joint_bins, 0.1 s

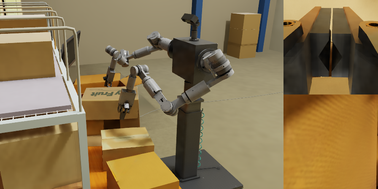R joints 138 -44 -109 -102 44 128 37, 456 -530 223, 19 -33 -92, -7 -94 33, 74. L joints 31 97 -53 -81 -34 105 -151, 488 65 224, 18 -23 -96, 97 -11 21, 1. Camera 930 1682 992, -32 -88 -34, -94 34 0

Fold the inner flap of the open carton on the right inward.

121 139 142 129 141 123 122 255 128 128 128 128 128 128 128 4
